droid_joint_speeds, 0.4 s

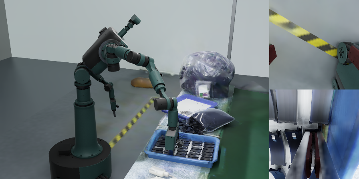R joints 49 22 65 30 25 64 -58, 504 -916 27, 0 1 -100, -38 -92 -1, 2. L joints -82 -89 105 -103 18 46 -22, 301 411 -334, 10 1 -99, 1 -100 -1, 86. Base. Camera 155 -2238 864, 12 93 -34, 99 -13 0

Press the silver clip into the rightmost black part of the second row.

[-0.06, 0.00, 0.03, 0.01, 0.03, -0.04, -0.04, 0.80, 0.00, 0.00, 0.00, 0.00, 0.00, 0.00, 0.00, 0.00, 0.000, 0.000, 0.000]
